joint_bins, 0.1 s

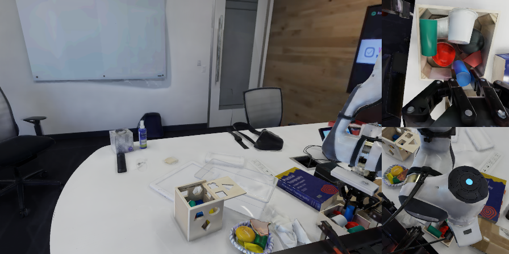R joints -27 35 4 -148 39 185 15, 330 -195 83, 1 0 -100, 98 18 0, 29. Camera -147 609 661, 90 -28 -35, -29 -96 3

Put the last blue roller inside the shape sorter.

142 117 115 122 125 120 134 0
